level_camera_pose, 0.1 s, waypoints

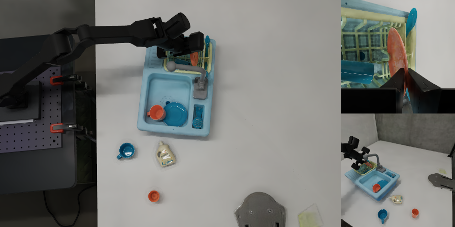R 69 1041 486, 62 78 10, 78 -61 -10, 2. Camera 1207, -1 97 24, 100 1 0
R517760372562578510578439490002

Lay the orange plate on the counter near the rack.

R515754372562578510578439490000
